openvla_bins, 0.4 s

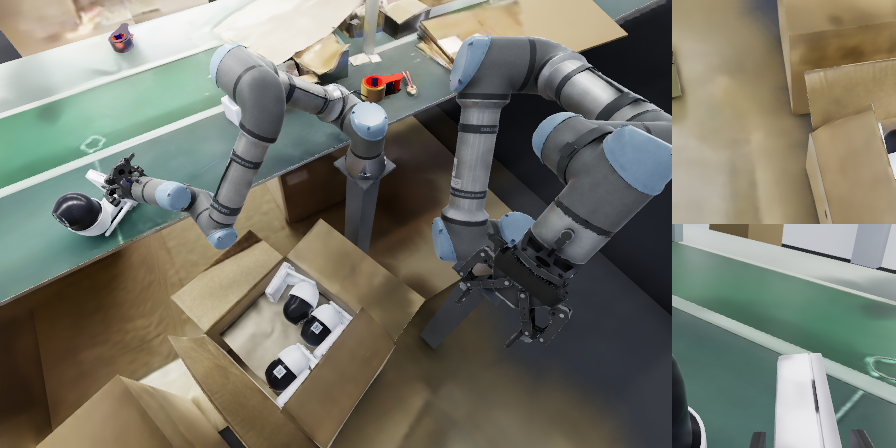R -692 -129 1099, -86 -18 47, 38 -84 38, 43. L 228 155 561, -37 76 54, -67 -62 42, 88. Camera 995, 0 -53 -85

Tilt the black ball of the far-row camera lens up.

123 138 64 92 177 104 127 128 128 128 128 128 128 255
